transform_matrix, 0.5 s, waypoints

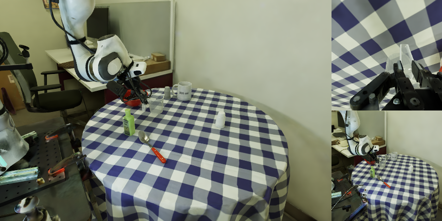R 548 92 81, 42 4 -91, -9 100 1, 23. Camera 183 -642 468, 49 73 -47, 83 -56 0
matrix: -0.903 -0.087 0.421 0.548 -0.076 0.996 0.043 0.092 -0.423 0.007 -0.906 0.081; gripper: 0.023

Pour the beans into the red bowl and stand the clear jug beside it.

matrix: -0.906 -0.085 0.416 0.546 -0.076 0.996 0.038 0.091 -0.417 0.003 -0.909 0.081; gripper: 0.005
